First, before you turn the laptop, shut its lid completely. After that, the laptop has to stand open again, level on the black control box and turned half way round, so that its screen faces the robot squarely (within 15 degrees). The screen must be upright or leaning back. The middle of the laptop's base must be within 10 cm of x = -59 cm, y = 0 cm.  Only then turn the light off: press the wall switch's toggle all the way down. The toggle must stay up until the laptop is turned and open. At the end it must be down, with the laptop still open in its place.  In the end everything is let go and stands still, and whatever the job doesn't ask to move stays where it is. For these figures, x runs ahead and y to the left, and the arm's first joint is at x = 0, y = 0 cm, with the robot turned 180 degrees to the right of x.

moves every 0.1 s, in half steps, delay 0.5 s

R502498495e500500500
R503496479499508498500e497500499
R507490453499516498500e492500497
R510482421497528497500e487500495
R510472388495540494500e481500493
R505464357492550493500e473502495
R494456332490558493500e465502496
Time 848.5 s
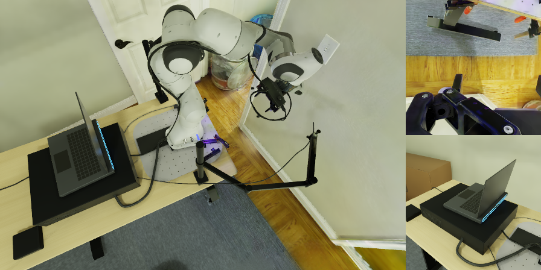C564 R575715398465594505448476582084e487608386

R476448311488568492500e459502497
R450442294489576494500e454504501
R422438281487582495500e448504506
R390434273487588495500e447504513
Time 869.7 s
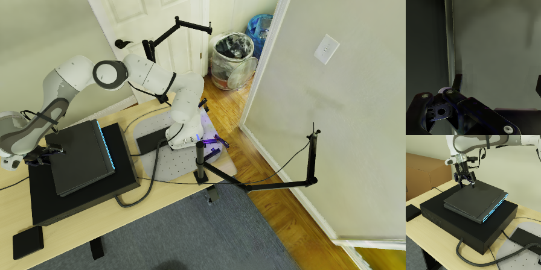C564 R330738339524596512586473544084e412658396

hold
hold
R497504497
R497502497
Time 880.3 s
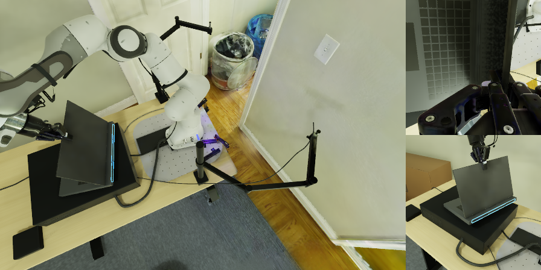C564 R369692342541591507590459512007e433632410

R546482393491562500493
R538480390488562499493
R527476386488562499493
R518470384486564498493
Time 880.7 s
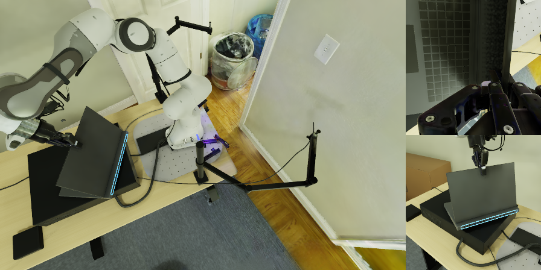C564 R380693334540592500591460490008e441626412

R505466381484564499493
R495462382483564497493
R486458381481564498493
R478454378479564498493
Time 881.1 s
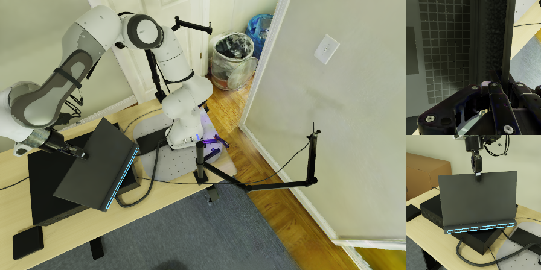C564 R388694322536593492587463467008e448621411

R467452379479566498493
R459450376477566497493
R446448382477566497493
R437446386477566497493
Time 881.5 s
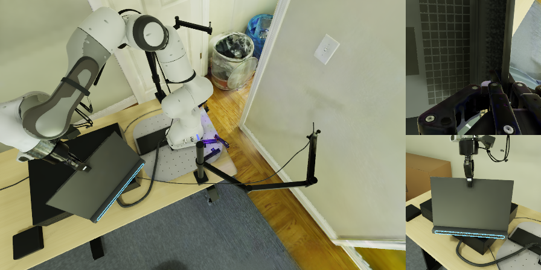C564 R391696310531594486577467445007e453617406

R427440393475566498493
R417436399475566498493
R408436410474566501493
R401436413474566501494
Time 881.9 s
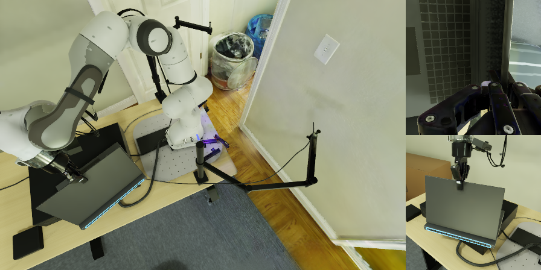C564 R390697300523595480561470426008e456615400

R394438427475566503494
R388438437477566502494
R385438449477566504494
R383438456478566505494
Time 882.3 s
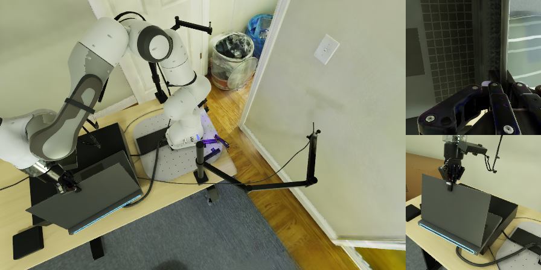C564 R385698292516596475540471413007e456614394

R382440468481564506493
R384442476481564506494
R386442486481564506493
R388442491480564509493
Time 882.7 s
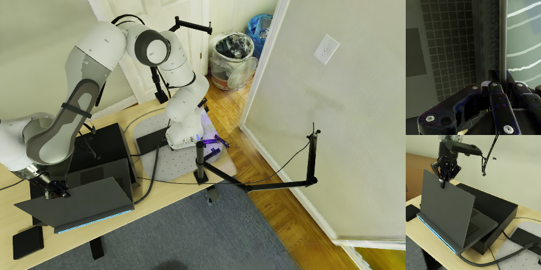C564 R376697288508595471516470406007e454615391

R394442500480564509493
R399442511483564510493
R407442523483564512493
R411442532483564512493
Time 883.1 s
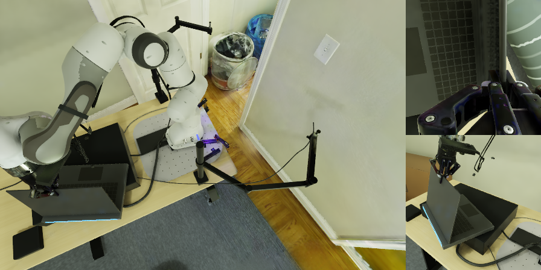C564 R366697290499596471491471405007e453616390

R422446542486564513493
R428448550486564513493
R439448554487564515493
R450444554485562516493
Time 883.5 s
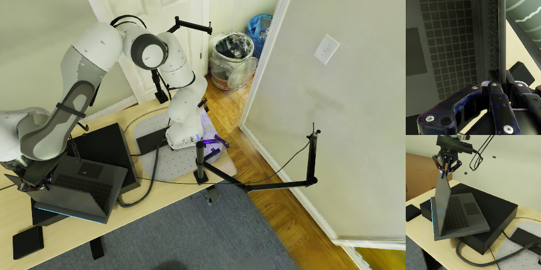C564 R356696296492596472467471410008e454616390

R462442552485562516493
R471442553486562517493
R478444549486560517493
R484446542486556517493
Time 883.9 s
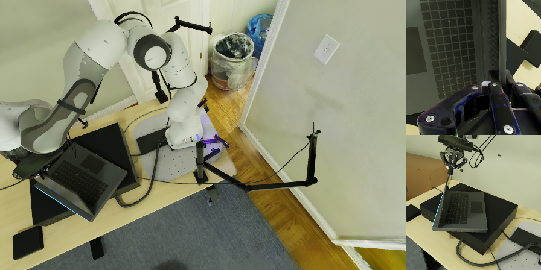C564 R350696307484596477444473422008e458614389

R485446531486548517493
R480446509486536517493
R478446499486530517493
R475446494484526518493
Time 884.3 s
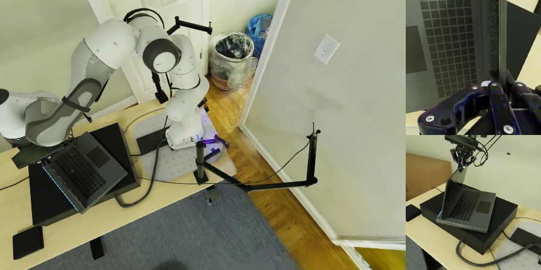C564 R348696321479596484426473438008e467611386

R474448492484526518493
R474450490483524516493
R472450486483522516493
R471452485483520516493
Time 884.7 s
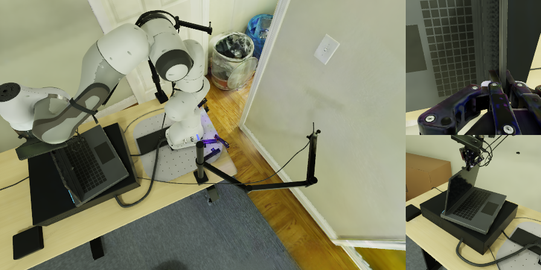C564 R351695330476596490416474452007e477610379

R470452483483520516494
R470452483483520516494
R470452476483516516494
R467450471483514516494
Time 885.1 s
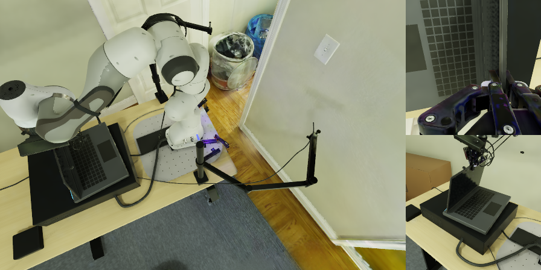C564 R352695334474596493413473459007e482610376

R465450466483510516494
R464452464483510516494
R464452464482508515494
R463452462482508515494
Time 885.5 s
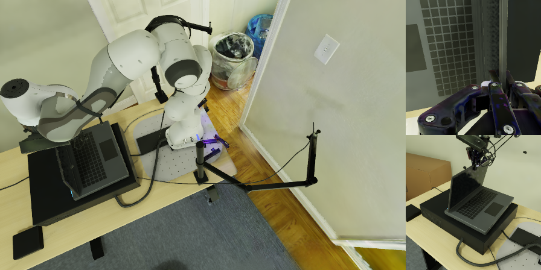C564 R353695337473596494411473464007e484610374

R462452465482508515493
R464454470485506516493
R469460479490502511493
R476472491494500507493
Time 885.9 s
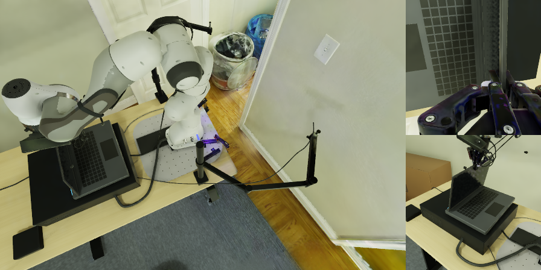C564 R354695338473596495410473465007e485610373

R485484500
R490496502
R495502502
R496504502
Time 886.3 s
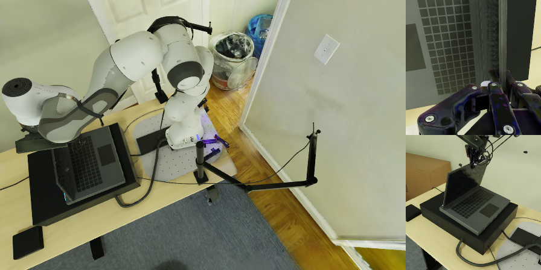C564 R352691334468594491410467470008e486610373

R498504501
R498504501
R499504503
R501504502
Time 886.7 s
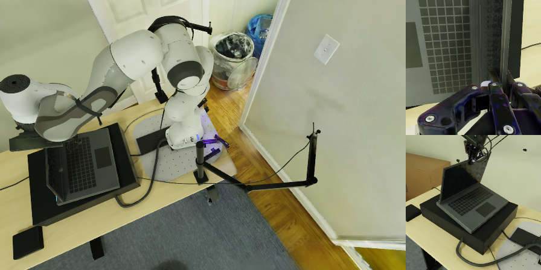C564 R350688333466593489411464472008e486610373

R501502502
R502502504
R502502504
R502502504
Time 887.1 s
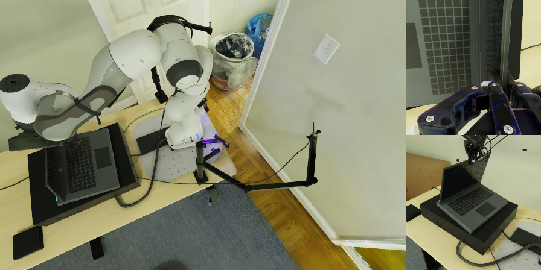C564 R349688333466593488411464472008e485610374

R502502504
R499520503
R496536502503500497493
R495538502
R494546501504502494493
R496548502504502494493
R499548503503504492493
R502546504503504492493
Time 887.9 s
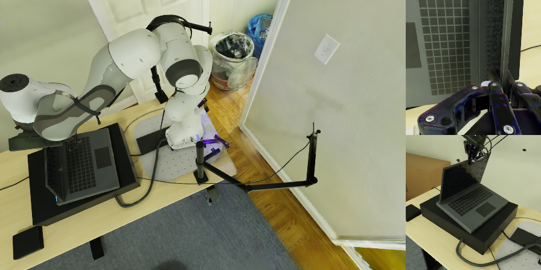C564 R349689333466593488411464471008e484610374

R504544505503504492493
R505540506502504495493
R507540506502504495493
R508540507502504495493
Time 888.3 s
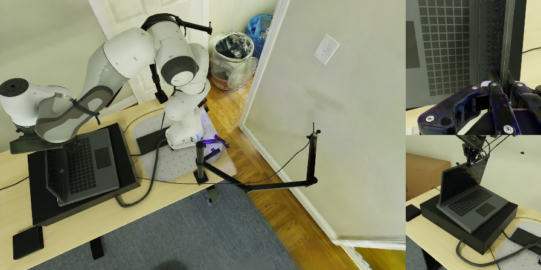C564 R347692332467594488411465469008e480610376

R508540507504506494493
R510536507504506494493
R510532508502506495493
R510526508502506495493
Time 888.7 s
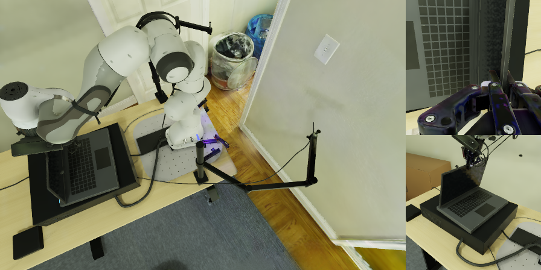C564 R346696332468594489411466469007e477610378

R513524509502506495493
R513524509502506495493
R513524509502506495493
R513524509502504495493
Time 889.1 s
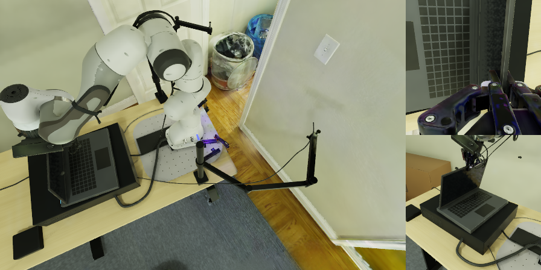C564 R345698332469594489411467469007e475610380

R512524508502504495493
R513524509502504495493
R513524509502504495493
R513524509502504495493
R512524508502504495493
